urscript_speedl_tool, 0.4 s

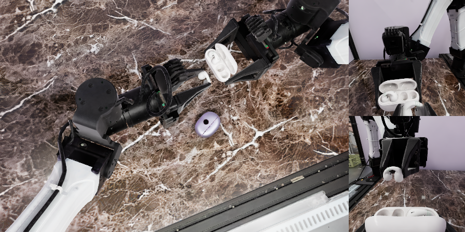R 87 577 211, -86 0 -51, -51 2 86, 68. L 45 534 168, 91 8 41, 41 1 -91, 26. Camera 757, 0 98 19, 100 0 0

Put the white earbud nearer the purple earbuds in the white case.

speedl(in_tool([0.000, 0.000, 0.000, 0.00, 0.00, 0.00]), a=5) # right
rq_move(182) # right
speedl(in_tool([-0.004, -0.008, 0.054, 0.00, 0.03, 0.02]), a=5) # left
rq_move(196) # left
